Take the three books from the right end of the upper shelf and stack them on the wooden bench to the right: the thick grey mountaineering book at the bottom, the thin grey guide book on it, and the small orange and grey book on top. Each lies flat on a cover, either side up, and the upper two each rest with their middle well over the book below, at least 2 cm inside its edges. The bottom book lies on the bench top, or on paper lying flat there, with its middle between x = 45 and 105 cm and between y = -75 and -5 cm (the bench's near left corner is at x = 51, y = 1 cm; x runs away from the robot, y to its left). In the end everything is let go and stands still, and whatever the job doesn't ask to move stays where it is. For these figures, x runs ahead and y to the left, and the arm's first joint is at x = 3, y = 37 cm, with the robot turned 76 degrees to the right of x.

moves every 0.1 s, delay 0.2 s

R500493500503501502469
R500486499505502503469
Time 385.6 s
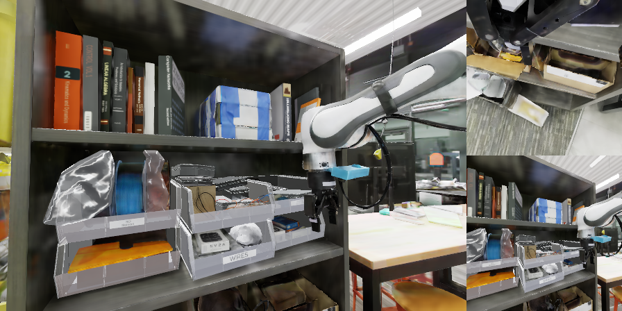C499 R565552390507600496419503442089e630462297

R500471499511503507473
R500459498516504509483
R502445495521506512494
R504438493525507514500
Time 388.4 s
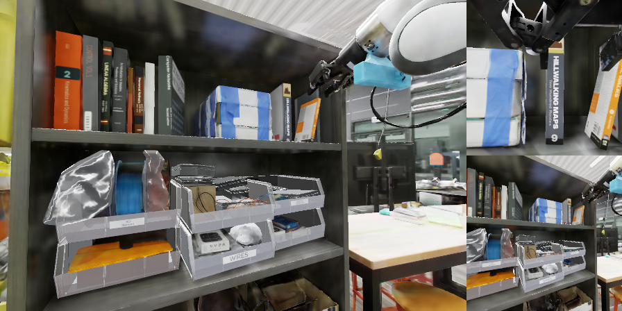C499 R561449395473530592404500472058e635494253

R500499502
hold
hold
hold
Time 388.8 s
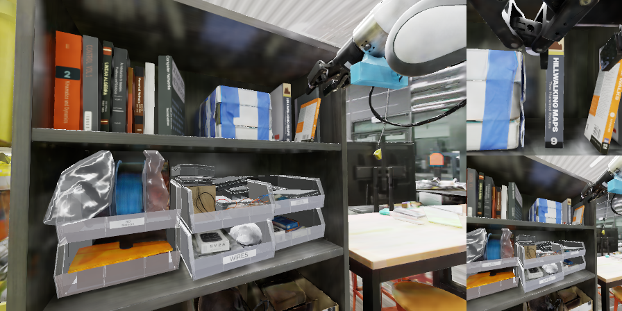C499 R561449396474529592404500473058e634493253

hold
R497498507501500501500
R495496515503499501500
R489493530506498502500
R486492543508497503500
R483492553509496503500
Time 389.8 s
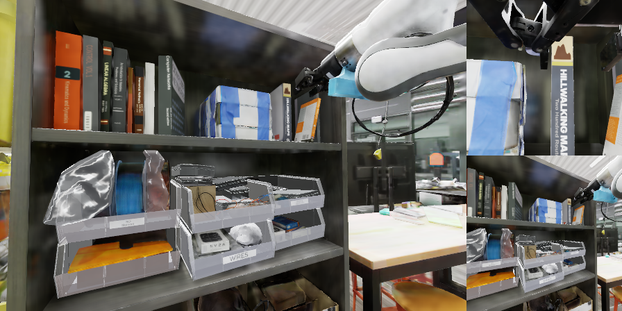C499 R555444412470516594405500469058e627482261

R482489551505497502500
R483492546503498501500
R483493542
R486494535
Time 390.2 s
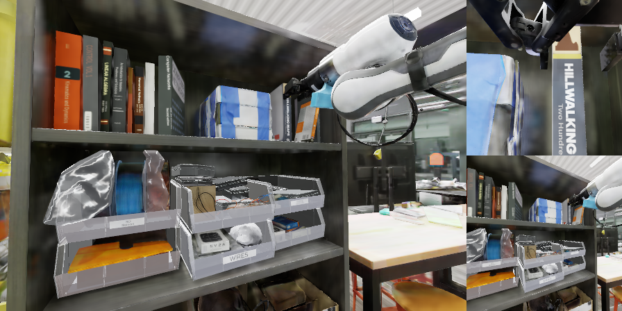C499 R550442427466508594406500466058e620472273

R488494529
R492494519
R496495510
R498495504
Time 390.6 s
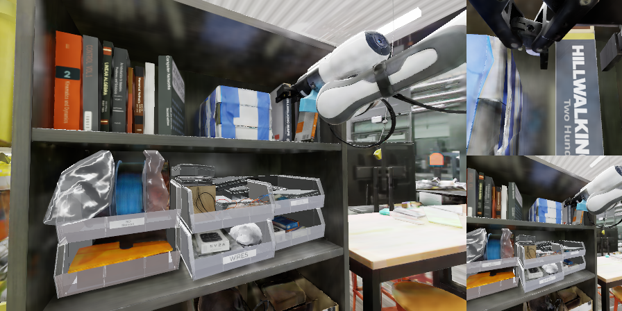C499 R547442437465508594406500465058e615467282

R500496500
R501497499
R501498499
R501498500
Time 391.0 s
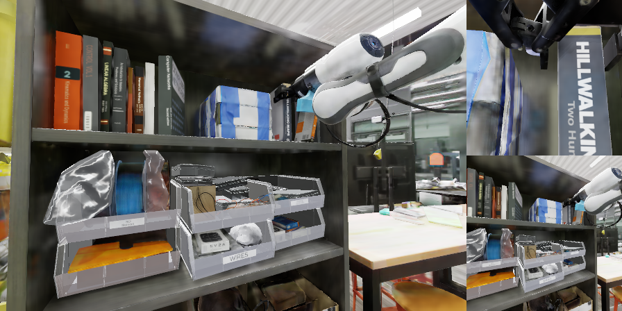C499 R545441440465507593406500465058e614466285

R501499499
hold
hold
hold
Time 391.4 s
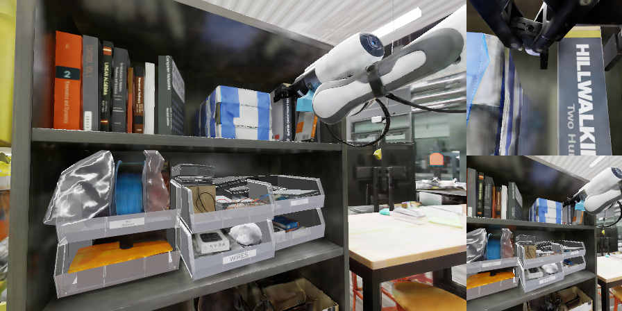C499 R545440440465507594406500465058e614466285

R501500499500500500460
R501500499500500500460
R501500499500500500460
R501500499500500500460
R499501499500500500461
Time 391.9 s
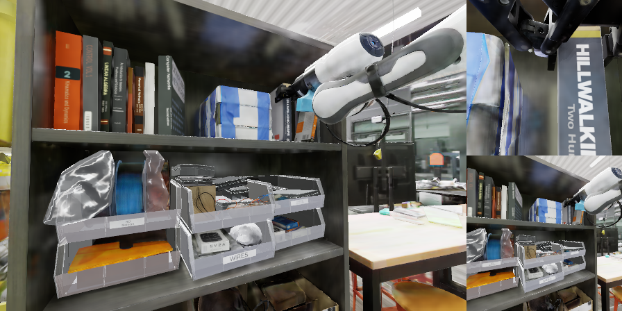C499 R545440440466507594406500465041e614466285

R499501499500500500461
R499501499500500500461
R499501499
R499501499
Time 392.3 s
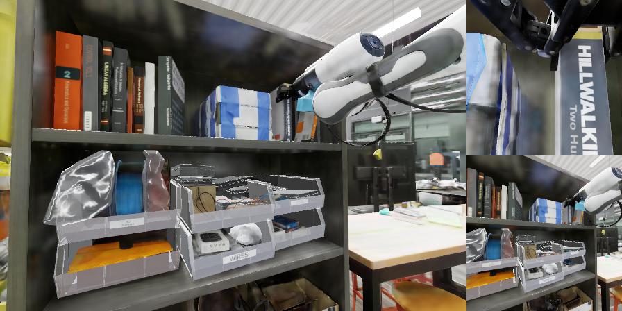C499 R546440440466507594406500466039e614466284

R499501499
R499501499
R500496496496500499490
R501491494493500498490
R503484488487500496490
R503477482482499494490
R506468474478498492490
R509460469475497491490
R514458459474496491490
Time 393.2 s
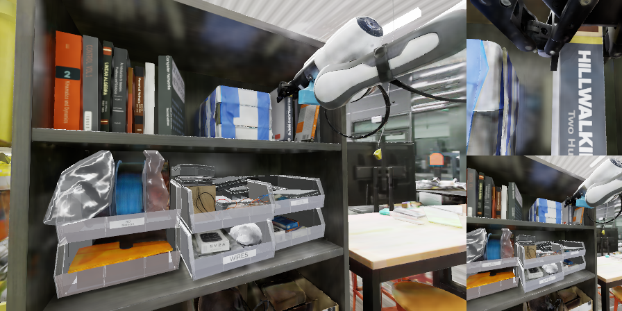C499 R547440439469518593405500468038e617466284

R516458451473495491490
R521465439478494493490
R524470430483492495490
R527477424488491498490
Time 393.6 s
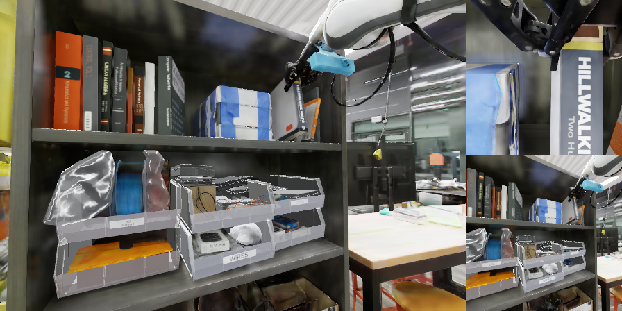C499 R552434425475550583404500471038e624466284

R530481419491490500490
R533484415494490501490
R534486414495490501490
R540490419495490502490
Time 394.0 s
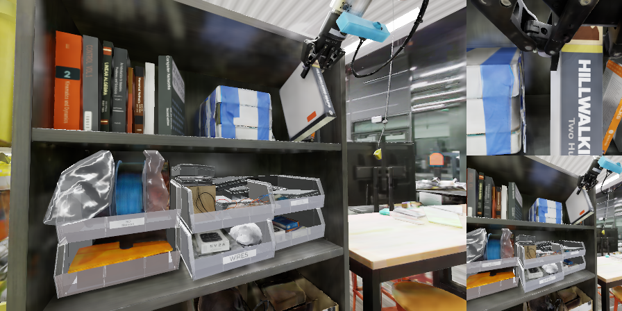C499 R561432403475563574405498470038e629469279

R546494425494491504490
R558498455495493508490
R568501483496495511490
R573505511497497514490
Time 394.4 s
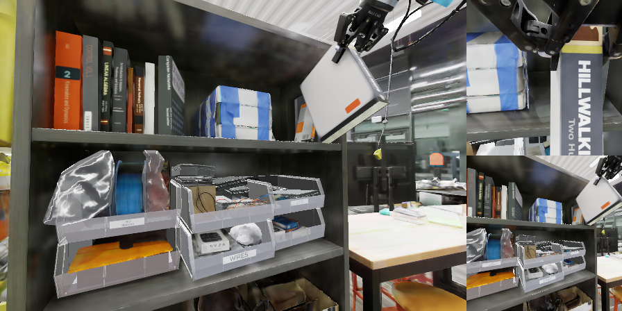C499 R574434378474570567405495469038e637477270

R573509528497498515490
R569510536498498515490
R566509538499499515490
R564506538500499515490
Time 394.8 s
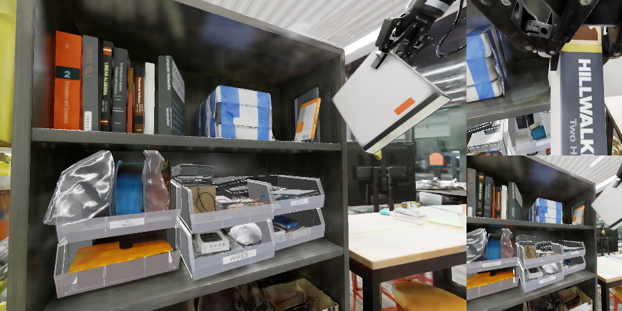C499 R596440377471572562405484474038e643484265

R565503539501501515490
R566503540502502515490
R568504542502503515490
R566508543503504515490
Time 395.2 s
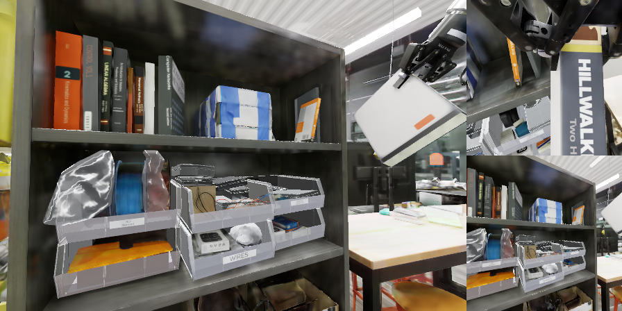C499 R621451387464574557407468482038e649486265

R564511546504505516490
R559517549505506516490
R555521550505507516490
R550526551507508517490
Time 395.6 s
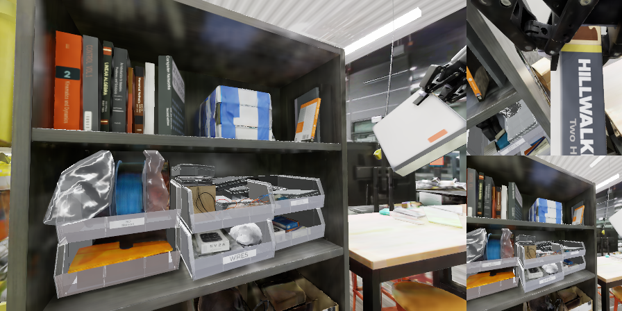C499 R644461397459571557411455492038e653488266

R547530551508509517490
R542535551509510517490
R538538551510511518490
R534541550511512518490
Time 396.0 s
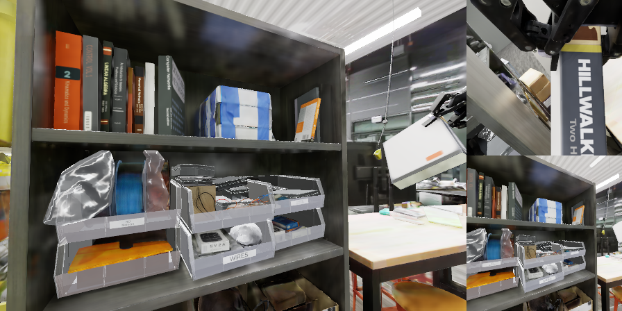C499 R662477409455565562418442502038e657490267

R531542549512513518490
R529542549512513519490
R529542549512513520490
R528540550513513520490
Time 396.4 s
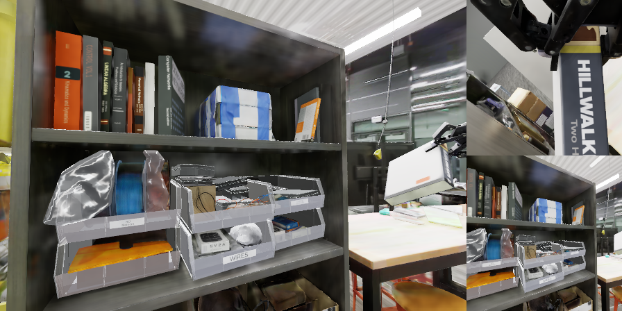C499 R673495420457557570427432510038e659492267

R529539552513513521490
R530539552513513521490
R532539553513513521490
R533540553513513521490
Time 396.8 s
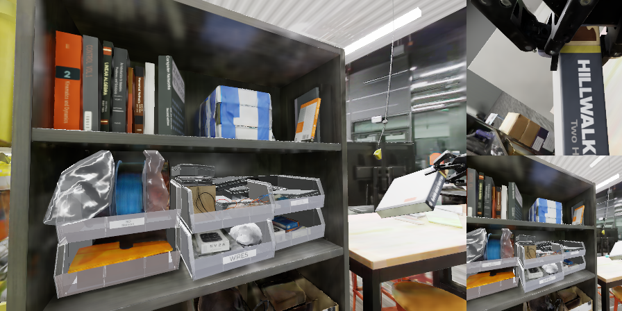C499 R685520433461546580442421518038e667495271

R534540553513514521490
R532541552514512521490
R532542553515511522490
R532543553516510522490
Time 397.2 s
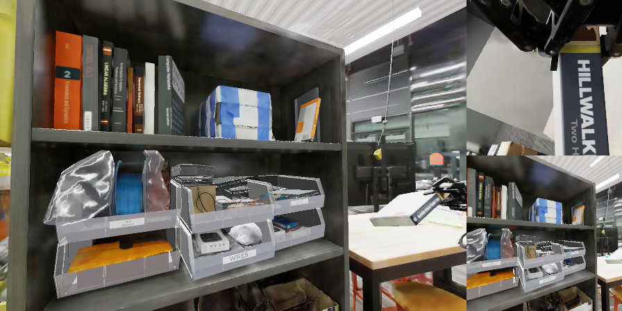C499 R695541445468538587458412523038e678502280

R533545554518509522490
R531548554519508521490
R530550553519507521490
R529552552520507520490
